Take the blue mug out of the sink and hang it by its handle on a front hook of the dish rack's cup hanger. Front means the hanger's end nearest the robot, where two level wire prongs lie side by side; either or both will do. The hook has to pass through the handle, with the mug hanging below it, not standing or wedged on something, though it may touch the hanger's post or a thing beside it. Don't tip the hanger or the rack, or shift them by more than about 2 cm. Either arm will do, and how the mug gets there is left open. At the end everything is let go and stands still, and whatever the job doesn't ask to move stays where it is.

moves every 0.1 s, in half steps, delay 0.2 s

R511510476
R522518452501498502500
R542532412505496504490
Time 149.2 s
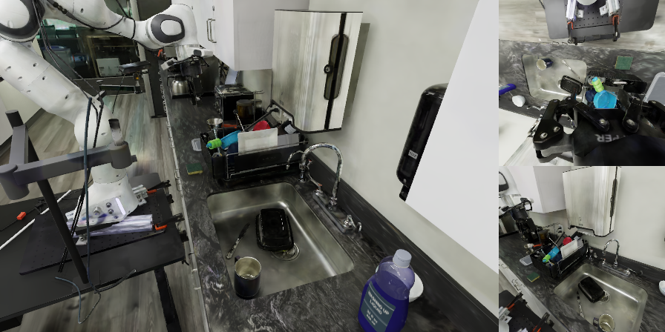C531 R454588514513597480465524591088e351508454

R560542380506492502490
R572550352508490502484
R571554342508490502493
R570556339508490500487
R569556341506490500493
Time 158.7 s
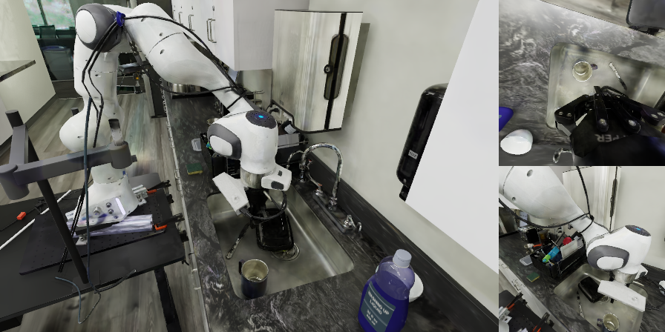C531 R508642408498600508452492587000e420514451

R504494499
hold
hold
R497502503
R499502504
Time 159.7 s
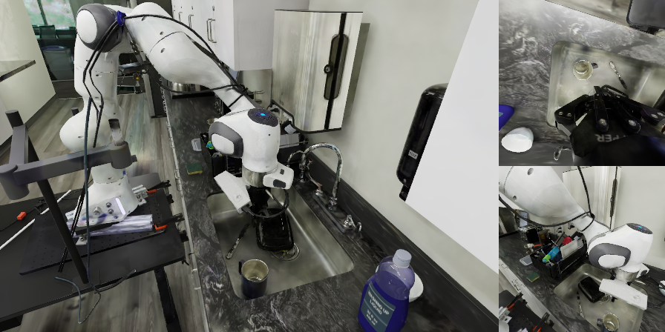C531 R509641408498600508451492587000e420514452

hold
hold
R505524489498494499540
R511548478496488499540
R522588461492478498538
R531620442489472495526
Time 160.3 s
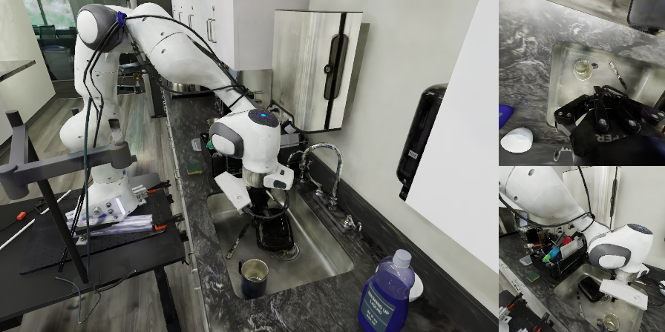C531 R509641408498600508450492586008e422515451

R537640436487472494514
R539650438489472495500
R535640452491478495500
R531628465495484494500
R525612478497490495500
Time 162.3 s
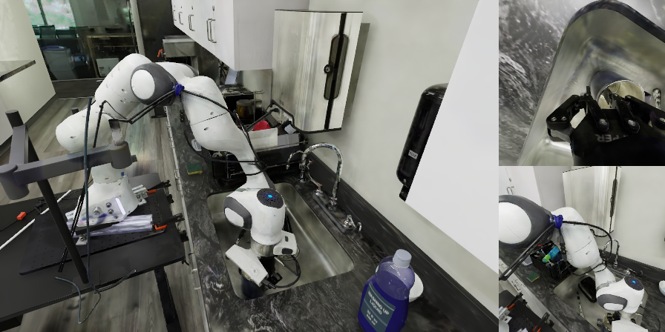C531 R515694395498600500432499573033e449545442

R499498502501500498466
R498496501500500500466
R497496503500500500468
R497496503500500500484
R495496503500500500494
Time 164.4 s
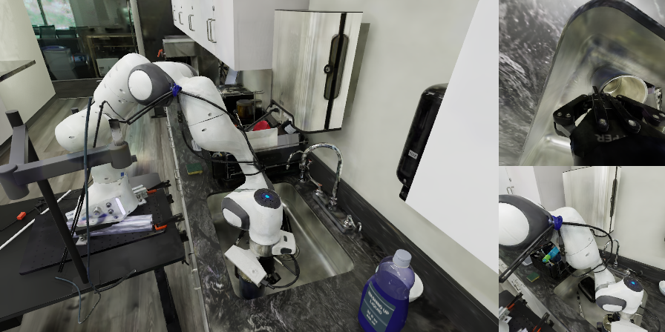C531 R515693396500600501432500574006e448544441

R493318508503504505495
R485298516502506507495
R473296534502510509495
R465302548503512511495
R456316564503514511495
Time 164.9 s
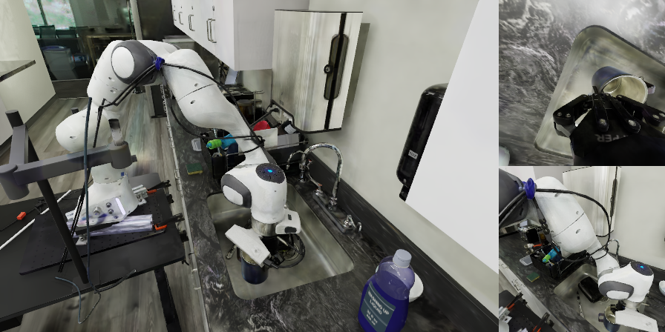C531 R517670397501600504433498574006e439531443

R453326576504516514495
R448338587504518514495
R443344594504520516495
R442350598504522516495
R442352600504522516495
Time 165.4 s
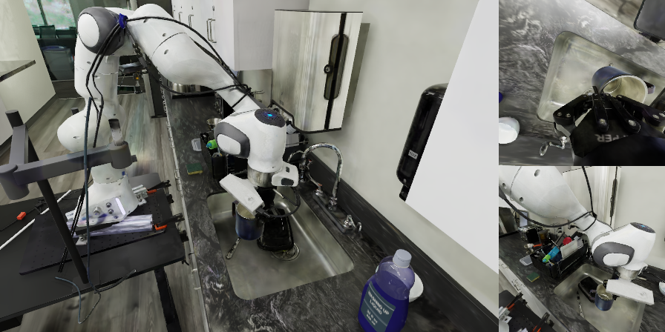C531 R511638411497599511438490578006e420514450

R442354600504522514495
R444354600502522513495
R442360606502522515495
R440368612502524515495
R439384622502524515495
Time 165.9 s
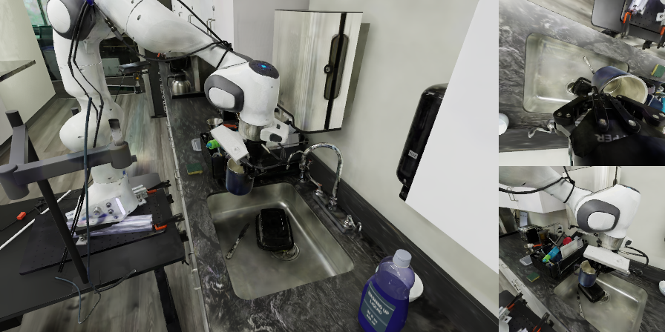C531 R502613433491598520447479582006e402506454

R439396630504524514495
R440416643506526514495
R441430654509526513495
R441450660509526513495
R442462664509526513495
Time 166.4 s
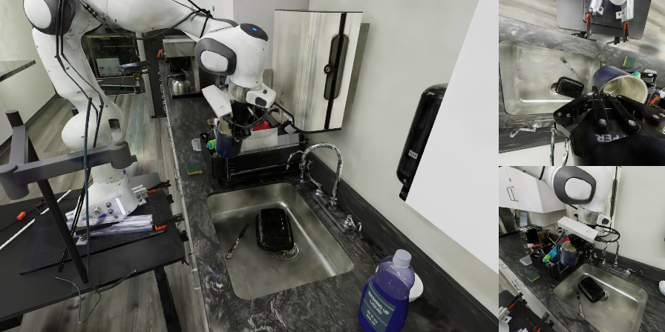C531 R491595459485596525458471586006e386503457

R442478664509526513495
R444490665511526514495
R448498664509526511495
R454502664510526509495
R457504662508526509495
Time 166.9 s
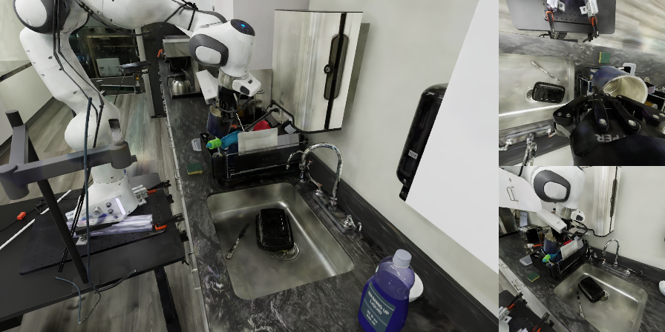C531 R479593491480592534470462587006e377502459

R456502664510526509495
R463498648508526507495
R468494632508524507495
R480486598507520504495
R489480574505518504495
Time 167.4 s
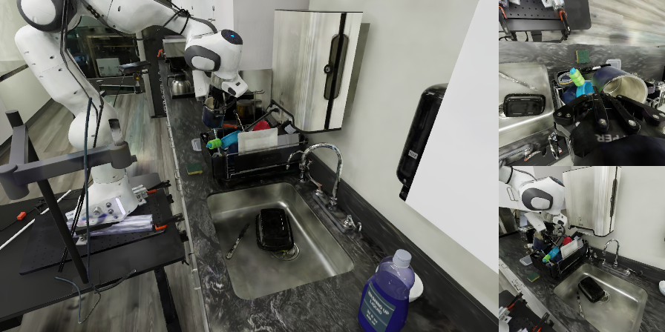C531 R469598521478589541482455587006e374502461

R502476544503514503495
R509472526504512501495
R512472516504512501495
R513472514502510501495
R513472514502510501495
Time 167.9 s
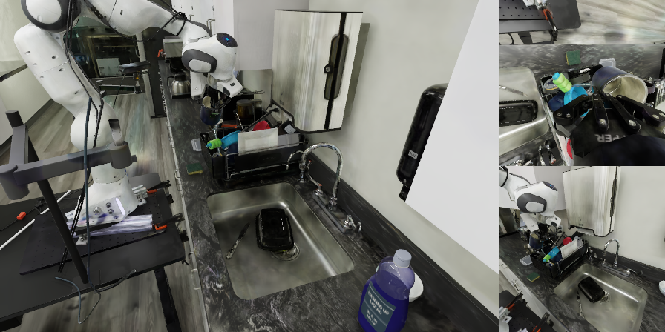C531 R465600531478587543486453587006e374503462

R513472514502510501495
R513472514502508501495
R509476511
R507484506
R503494503
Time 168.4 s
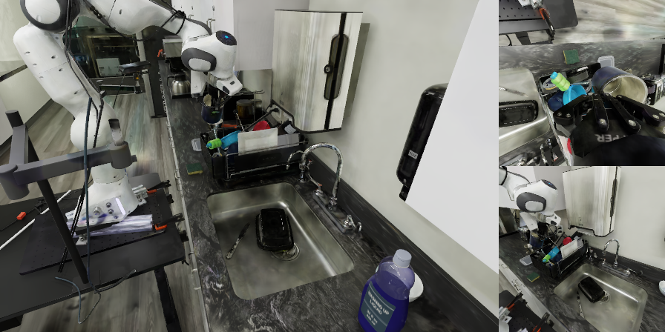C531 R466598532480587544489453588006e373503462

hold
R498504499
R496504499
R496504499
R496504499
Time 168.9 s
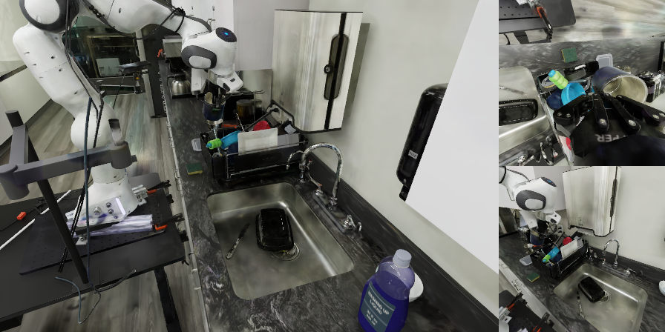C531 R467596533481587545490453588006e373503461

R498504499
hold
hold
hold
hold
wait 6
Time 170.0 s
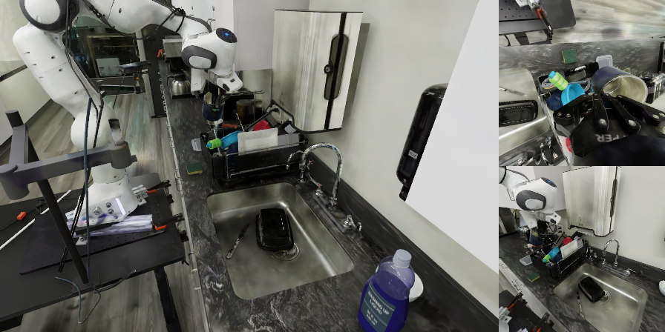C531 R466596533480587545490453588006e373503461

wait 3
R519500508
R533500516
R544504521
R551508525502500499495
R553512526504500499495
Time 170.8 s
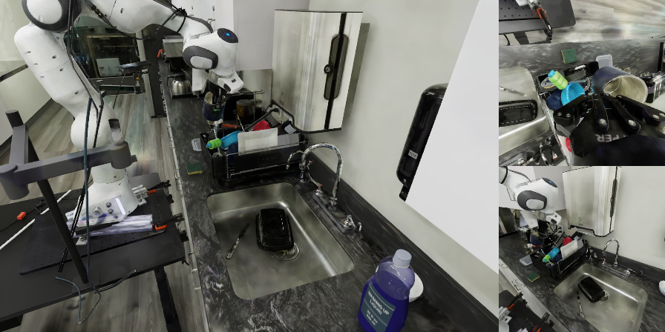C531 R468596534479587545490452587006e375502462

R551514525
R547516524508500500495
R543518525512500501495
R528524525518502503495
R518532524524502505495
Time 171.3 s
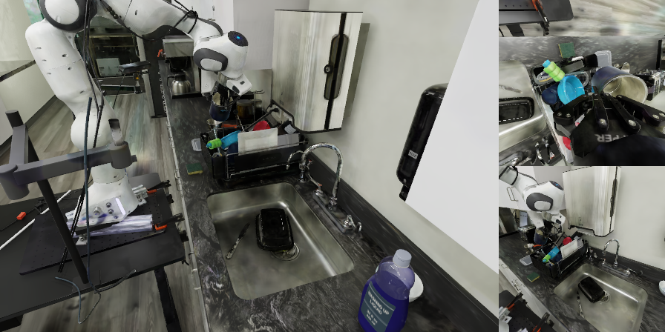C531 R475598537478586547491450586006e384502464

R507536525527502506495
R500538523527502506495
R498530514520502504495
R494526513518502503495
R492520514516502503495
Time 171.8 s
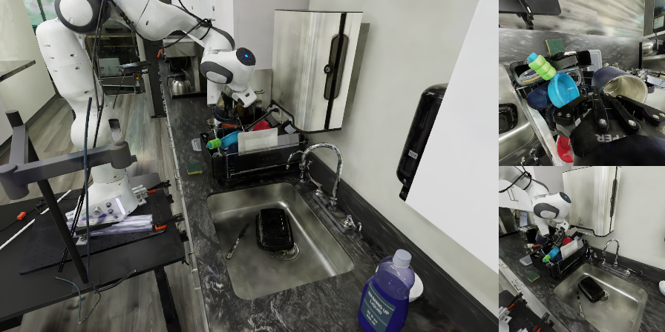C531 R478603541474576559495437578006e391503466

R490518514516502503495
R488518513516502503495
R486518511516502503495
R486516511515502504495
R487514509513502504495
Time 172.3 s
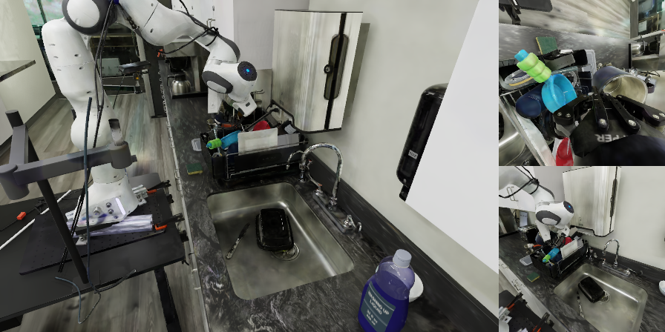C531 R477607544473569567497430571006e395504467

R487512509512500503495
R486508504510500503495
R487504502506500502495
R487502500
R485500500
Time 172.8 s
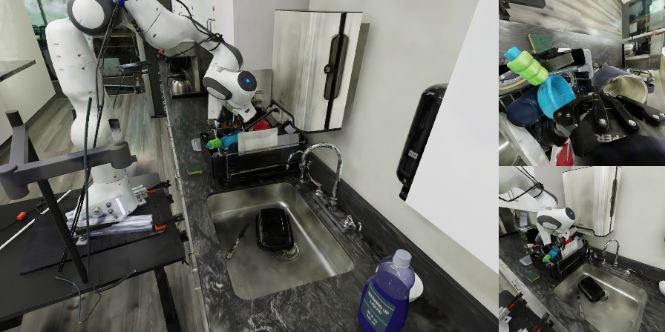C531 R477609546473564572499425567006e398504467

R485498500
R485498500
R488498499
R490498499
R492496498
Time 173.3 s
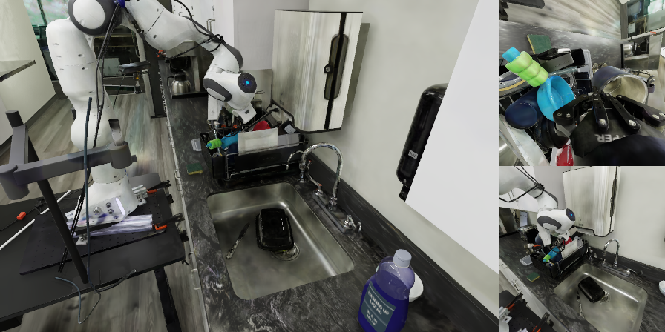C531 R477610546472563572499425566006e398505467

R494494498
R496494499
R496494499
R496494499
R496494499
R498496499
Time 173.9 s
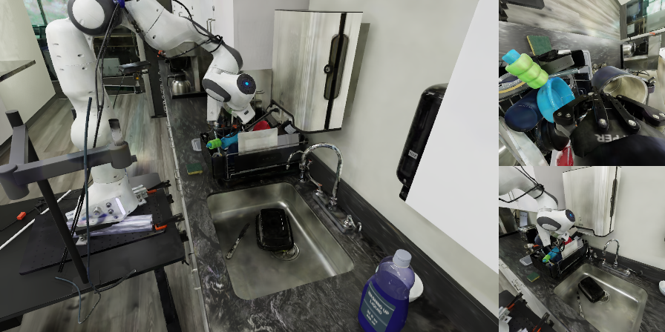C531 R476610546472563573499424565006e398504467

hold
hold
hold
hold
hold
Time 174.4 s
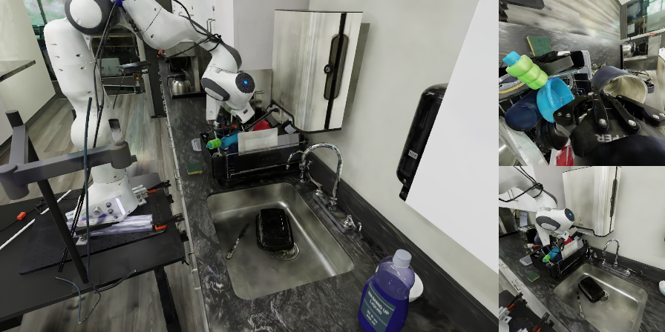C531 R475609546472563573499424565006e397504467

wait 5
R502502501500500500530
R502502501500500500530
R502502501500500500529
R502504499500500500517
R501504498498500499505
R501504498
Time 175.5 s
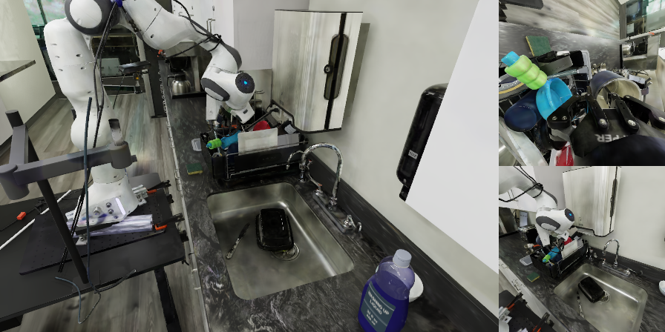C531 R475609546473563573499424565032e397504467

R501504498
R501504498
R501504498
R501504498
R501504498
R501504498
R508490481
R514478467
R521456444
R522438423
R517420413
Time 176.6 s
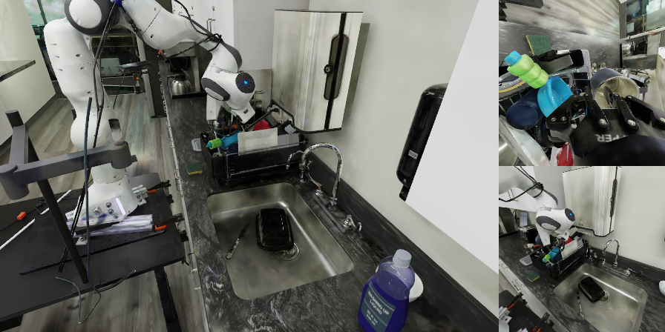C531 R477608545473563573499424565035e396504466

R511412412
R501412419
R494418427
R490436443
R488452455497496503500
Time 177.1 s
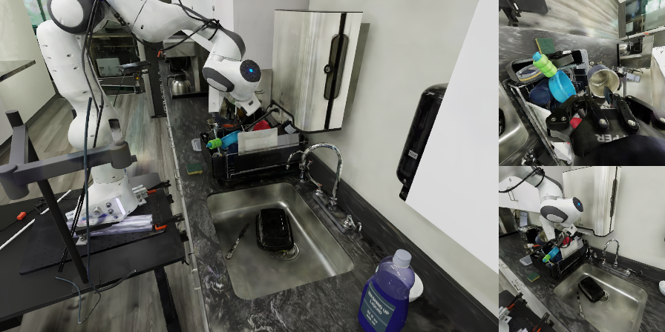C531 R481594531474562574499423564035e391503463

R488474469497496503500
R489488480496496505500
R492498485494496505500
R492500485494496505500
R494500486495496503500
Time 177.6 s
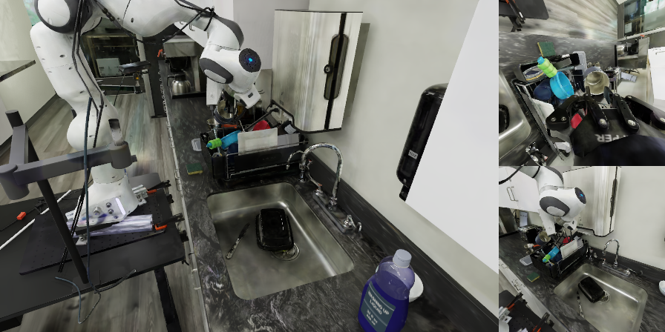C531 R481587526474562574499423564035e387503461

R493498488495498503500
R497498489
R498496493
R499498496
hold
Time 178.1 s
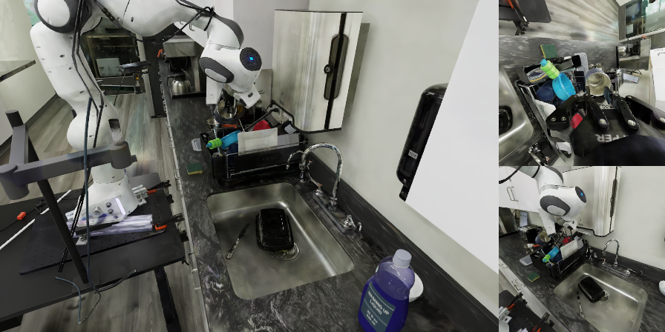C531 R480587525473563573499424565035e387503461

hold
hold
hold
hold
hold
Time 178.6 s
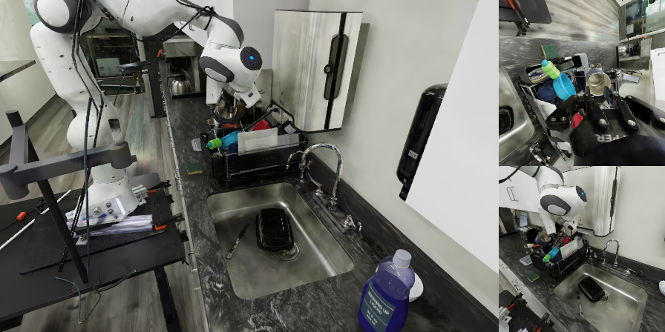C531 R480587524473563573499424566035e387503461

hold
hold
hold
hold
hold
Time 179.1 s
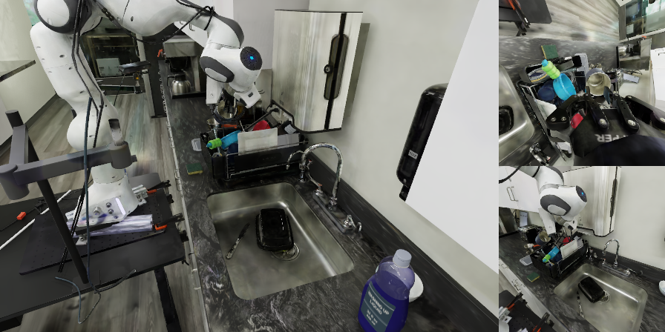C531 R480587524472563572499424566035e387503461

hold
hold
hold
